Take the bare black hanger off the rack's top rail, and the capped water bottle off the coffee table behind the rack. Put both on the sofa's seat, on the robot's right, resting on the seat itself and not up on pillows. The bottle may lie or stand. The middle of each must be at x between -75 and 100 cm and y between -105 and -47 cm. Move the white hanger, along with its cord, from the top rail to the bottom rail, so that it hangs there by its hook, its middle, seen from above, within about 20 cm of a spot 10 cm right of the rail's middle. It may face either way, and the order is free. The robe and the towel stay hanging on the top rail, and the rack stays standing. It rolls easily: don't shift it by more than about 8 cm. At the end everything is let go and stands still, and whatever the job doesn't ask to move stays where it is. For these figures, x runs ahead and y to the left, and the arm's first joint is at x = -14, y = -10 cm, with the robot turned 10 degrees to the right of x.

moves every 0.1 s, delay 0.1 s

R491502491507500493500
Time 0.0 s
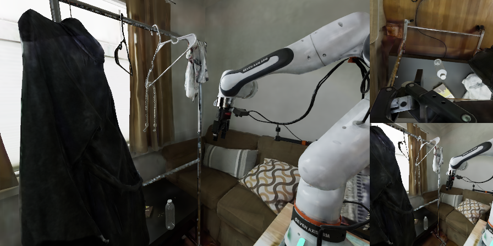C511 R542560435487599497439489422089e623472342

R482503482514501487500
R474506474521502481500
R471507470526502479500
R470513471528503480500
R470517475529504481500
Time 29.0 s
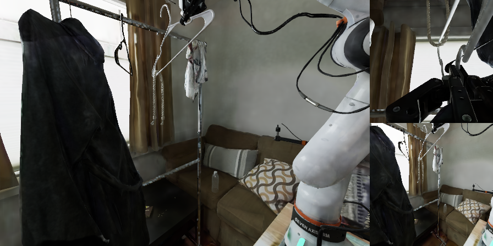C511 R496431411450571550429499430006e606470344

hold
hold
hold
hold
hold
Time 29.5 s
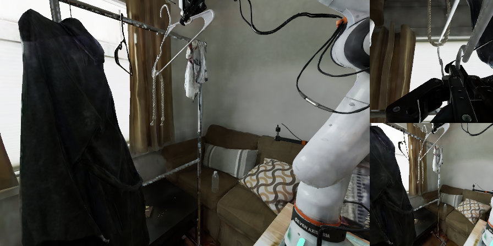C511 R496431411450571550429499430006e606470344

hold
hold
hold
hold
hold
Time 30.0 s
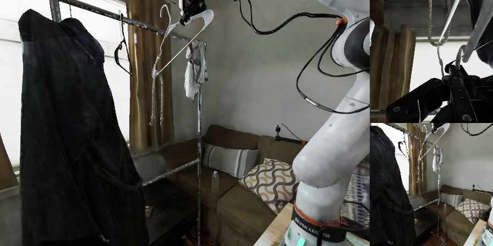C511 R496431411450571550429499430006e606470344

hold
hold
hold
hold
hold
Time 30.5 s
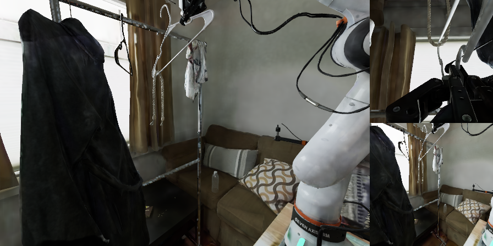C511 R496431411450571550429499430006e606470344

hold
hold
hold
hold
hold
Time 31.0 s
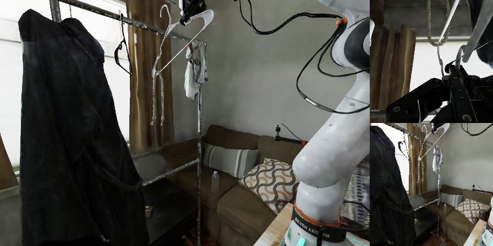C511 R496431411450571550429499430006e607471344

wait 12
R518513516500491498495
R537527532500482497495
R553539546499473496495
R563546551499469497495
R565550549499467498495
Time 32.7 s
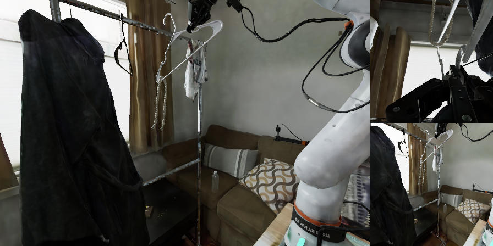C511 R508438424446575539442501418006e613471344

R563552545499466499495
R559554542499465500495
R556555539498465500495
R551560535498466500495
R546563533498468500495
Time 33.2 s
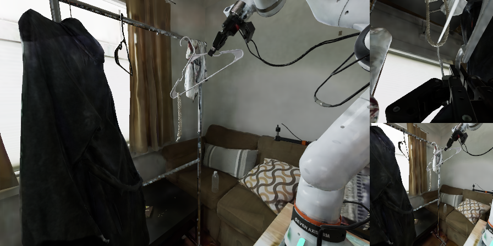C511 R534457444440578516477502403006e623472348

R537570529498471501495
R529576527498473501495
R520583521498477502495
R514587516498480502495
R507590509498485503495
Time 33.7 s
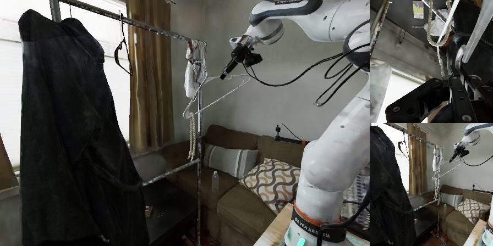C511 R549485457442582497504499400006e627472353

R501591505499488505495
R495593501500492505495
R492595496501494506495
R491596493501496506495
R491596490501497506495
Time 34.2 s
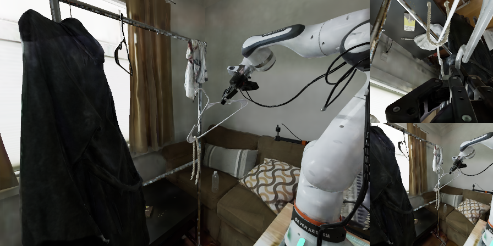C511 R551520461444583491513498401006e628472354

R492594488501498507495
R492593488501498507495
R492593489501499507495
R491594491501499506495
R489593491501500505495
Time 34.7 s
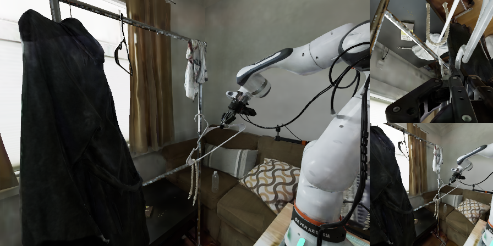C511 R550554460443581491514498401006e626472357

R488593492500501504495
R487590492501503504495
R487589492501504503495
R488586492501505502495
R489585491501506501495
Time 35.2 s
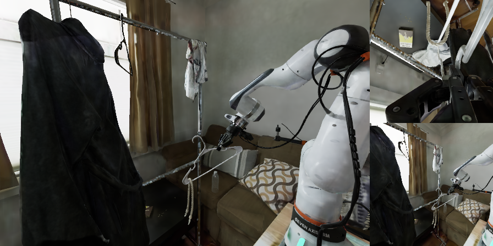C511 R546586457439579492510498401006e616471367

R487582492502508500495
R486581492502510499495
R476567491502517498495
R468554490502523497495
R459535488502527497495
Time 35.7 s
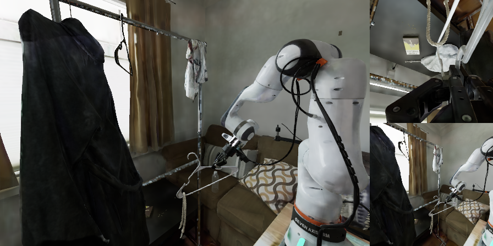C511 R537612454436577503491497400006e595473377

R455520486502529498495
R454512489502529498495
R454509494502528498495
R457514504502522498495
R459521512502516497495
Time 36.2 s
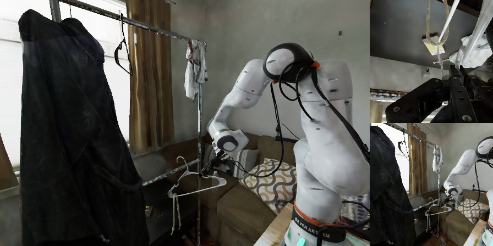C511 R516617449440576525457496410006e580477376

R475523516502510496495
R489523516502506495495
R501526511501504496495
R507527505501503497495
R509530499501502498495
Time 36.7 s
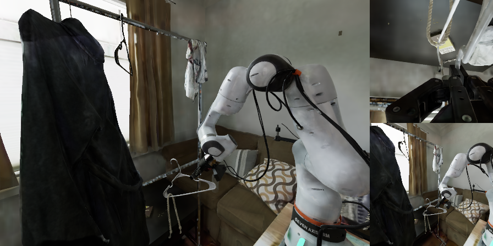C511 R508624453444577530451497413006e567483377

R510532497
R511529496
R511525496
R510515498
R508507500
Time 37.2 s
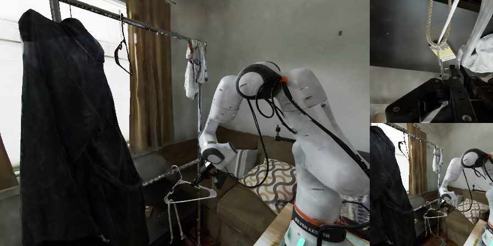C511 R509634451444578529450497413006e561487379

R507502501
R507501501
R507501501
R507501501
R507500501
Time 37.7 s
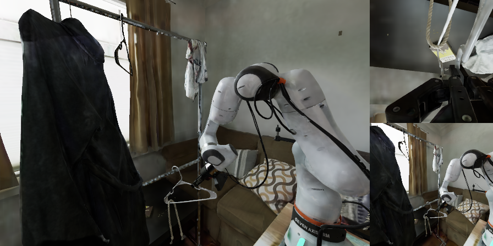C511 R510635452444577530450498413006e560488379

R506500499
R504500498
R503499497
R502499497
R501498498
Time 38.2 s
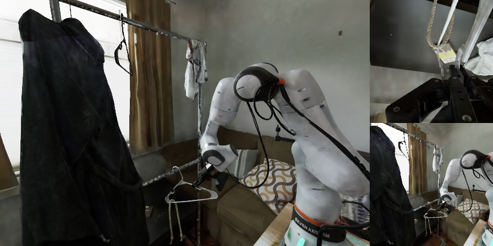C511 R511636452445578531450500414006e559488378

R501498499
R500498499
R500497499
R500497499
R500497499
R500497499
R500497499
R500497500
R500498500
hold
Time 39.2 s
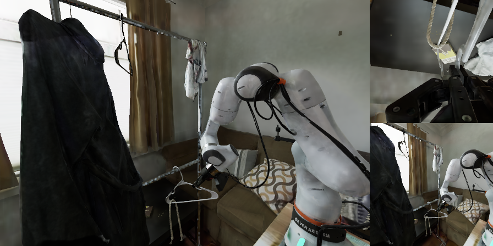C511 R511635451445578531450499414006e560488378

hold
hold
hold
hold
R500500500500500500540
R501500500500500500540
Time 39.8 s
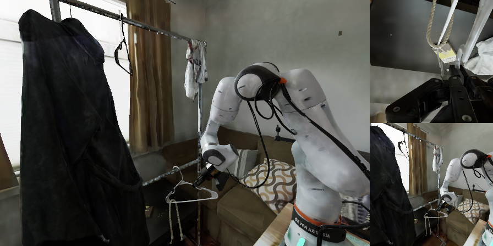C511 R511635451445578531450499414008e560488378

R501500500500500500540
R501500500500500500531
R501500500500500500521
R501500500500500500512
hold
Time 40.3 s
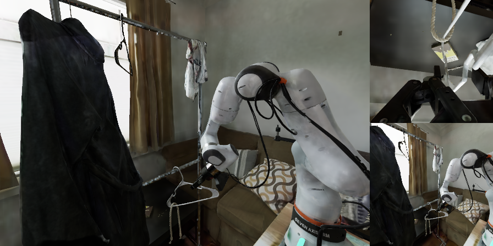C511 R511635451445578531450499414049e560488378

hold
hold
R510482494
R520465487499500501500
R510445484495501505500
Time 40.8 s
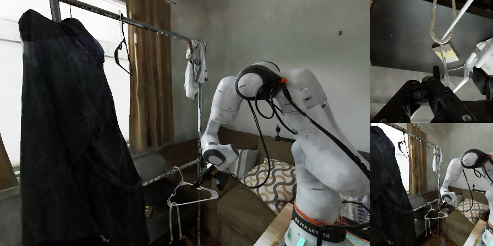C511 R513633451446578532449500414049e564485377

R495429482491501511500
R466425486486502517500
R446428491482503521500
R434434493479503522500
R428440494477502522500
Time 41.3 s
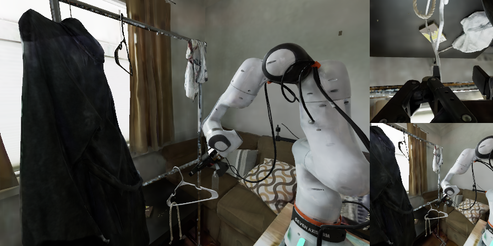C511 R503607448432570523450479416049e581476374

R430440494476502522500
R434438493475501521500
R444432489474500521500
R451427486474499520500
R462421481474497519500
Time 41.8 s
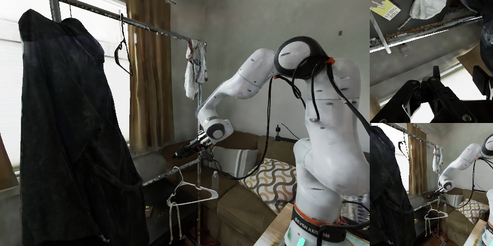C511 R481582446414551507461444427049e589473372

R470418476474496518500
R477416472474495516500
R480416469475494515500
R482416466475494513500
R482418464476494512500
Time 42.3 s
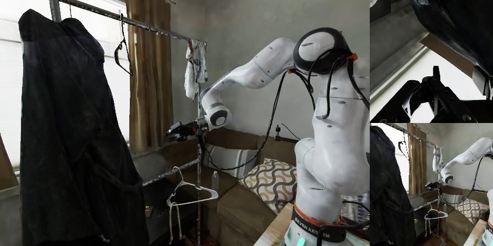C511 R473549439404528492481420444049e602470369

R481420461476495510500
R481422460477495508500
R480423458477495506500
R479424456478496505500
R477425455478496503500
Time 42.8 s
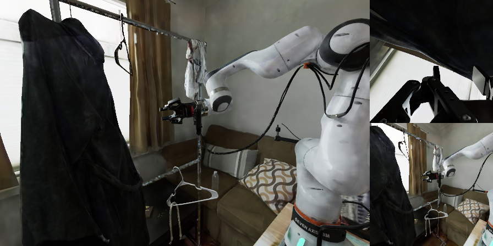C511 R468516426402510483497407464049e614470363

R476427455479497501500
R475427454479498500500
R474428454479499499500
R473429454479499499500
R472429455479499499500
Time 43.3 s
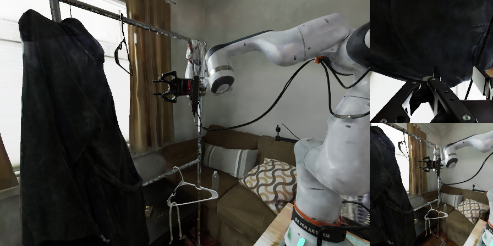C511 R463486410402501480502401483049e621470358

R476453468484498498500
R480477482489498497500
R483499493492498496500
R484509498494499495500
R484511498495499495500
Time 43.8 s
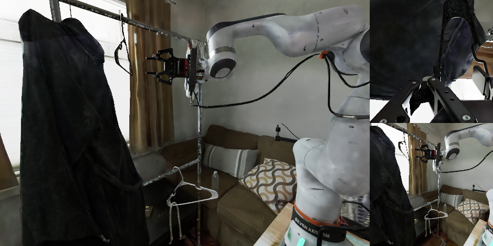C511 R460471403402497480505400493049e623471357

R484511498495499495500
R485509498495499496500
R487505498496499497500
R491502499
R496499500
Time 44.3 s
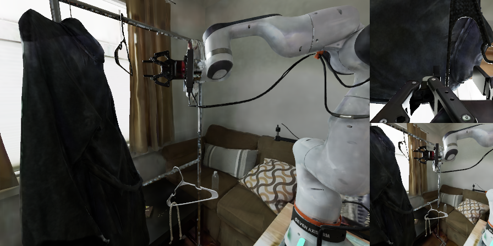C511 R456475402402500479501400497049e620470358

R500498500
R503498500
R503499499
R503500499
R503500499
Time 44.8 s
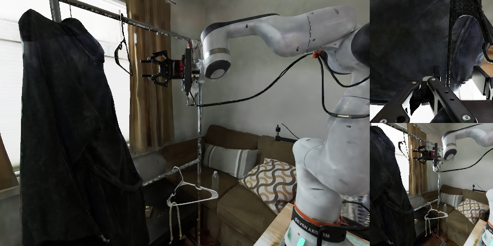C511 R456474402402500479501400498049e619470358

R503500499
R503500499
R503500499
R503500499
R503500499
R503501499
R502502499
R502503499
R501503500
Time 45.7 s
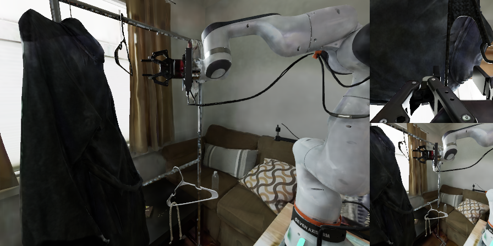C511 R456474402402500479501400498049e620470358

hold
hold
hold
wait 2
R482498497
R464497493
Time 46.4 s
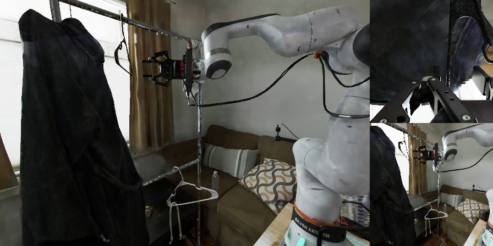C511 R456474402402500479501400498049e618470358

R447496491501500500495
R432496492500501500495
R435497496500501500492
R442497499
R457496502499501501460
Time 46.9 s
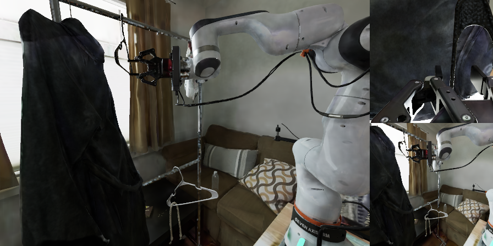C511 R442475397403502477499400496040e609469359

R469494504498502502460
R479480504498502502462
R485467504498501502473
R492457501498501502483
R497454499499501501493
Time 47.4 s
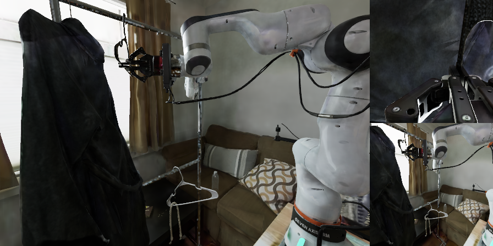C511 R437468397402501478500400496006e604469360

R518467492499501500494
R538480484499500500494
R556491479
R568499475
R554504480
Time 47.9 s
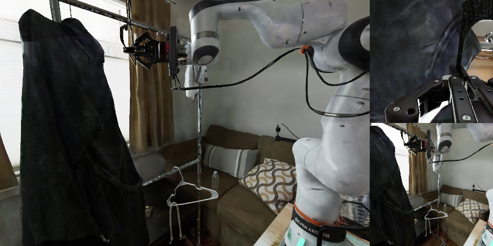C511 R448459393402499479502400495006e612470358

R536506486
R518508493
R505508498498500498494
R499507500498500498494
R498503500
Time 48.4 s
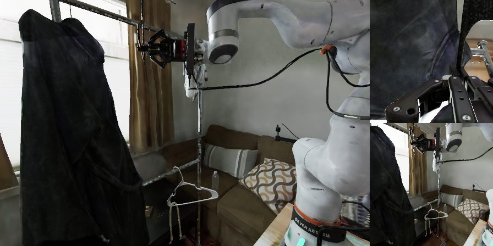C511 R457460390402500478501400496006e624471355

R498500501
R498498501
R498497501
R498497501
R498497501
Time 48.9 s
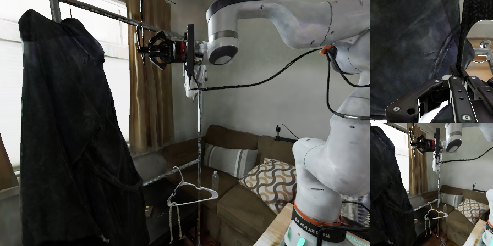C511 R457461390402500478500400497006e624471355

R498497501
R498497501
R498497500
R498498500
R498499501
R498500501
hold
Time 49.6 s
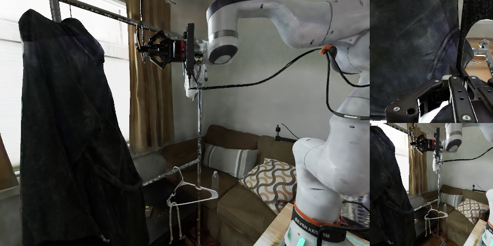C511 R457460390402500478501400497006e623471355

hold
hold
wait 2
R522521501499499494495
R544542503499498488495
R564562503498496484495
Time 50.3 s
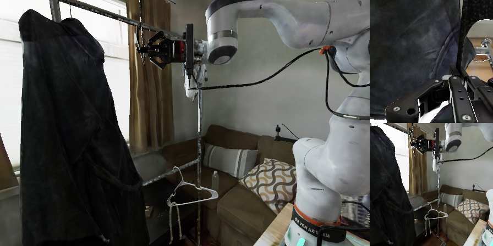C511 R458463391402505479496400497006e626472353

R580571501497494483495
R588575499496493482495
R590577498495493482495
R588578498494492481494
R585579499493492481494
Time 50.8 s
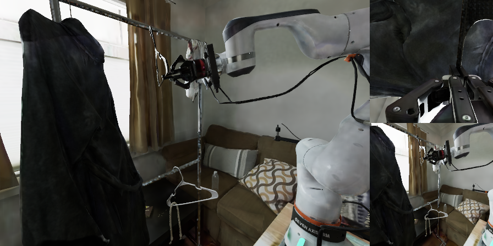C511 R483489397408528474471404499006e639477347

R581579501492492481495
R578578503492492481495
R574576505491491481494
R571575506490491481495
R567574509489491480495
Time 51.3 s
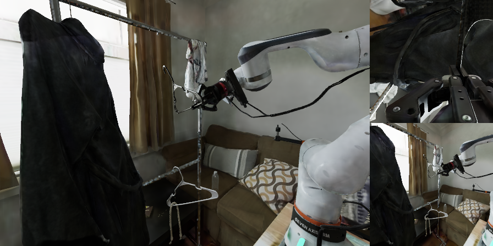C511 R511519403421550463445416503006e646481342

R564573511489491480495
R560574516488491480495
R556575519487490479495
R554575523487490479495
R551574527487488479495
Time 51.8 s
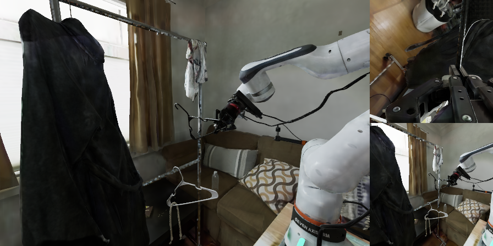C511 R535547410441564450423437509006e639477347

R550573531488488480495
R549574534488488480495
R548575536489489481495
R548575537491489482495
R548575539493490484495
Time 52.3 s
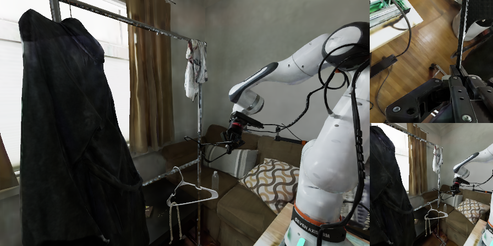C511 R555576422465570438408462509006e617471366

R548575539495490485495
R547575541497491487495
R546576543500492488495
R545577545503493490495
R545577546505494491495
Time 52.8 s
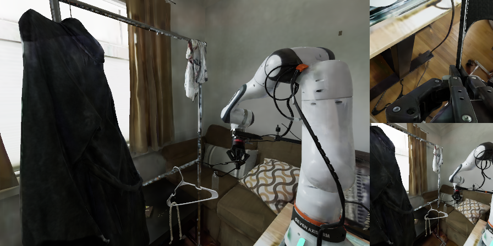C511 R573604437484575435402483504006e593477388

R543576547508495493495
R540576547510495495495
R536576548513496497495
R533577549515497499495
R532577550517498500495
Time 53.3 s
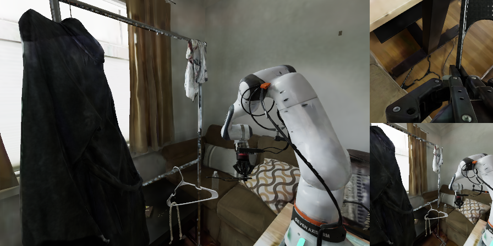C511 R592633455497584447400496499006e580491406

R532577551519498501495
R533576552520498502495
R533576552521498502495
R534576553522497502495e506554540
R534576554522497502495e512558540
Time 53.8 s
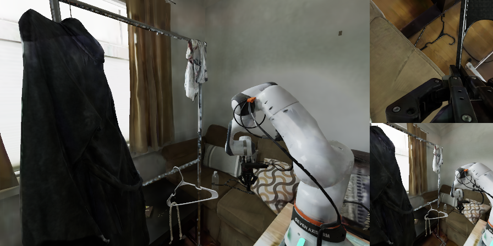C511 R606662473499595470400499499006e580509421

R535576554522497501495
R536577555522497500495
R533577552520497500495
R529577550519498501495
R520575541514498501495
